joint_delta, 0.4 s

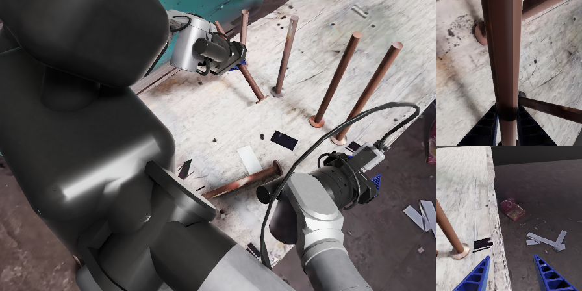R joints -30 -92 53 -137 10 61 17, 454 -345 182, 92 -13 -37, -14 -99 0, 51. L joints -57 47 -52 -116 25 88 -50, 496 132 130, 69 9 -71, 68 -40 61, 22. Camera -13 -351 824, 33 39 -86, 75 -66 -1

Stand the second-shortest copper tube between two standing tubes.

R500500500500500500500501 L413517349528347466692478
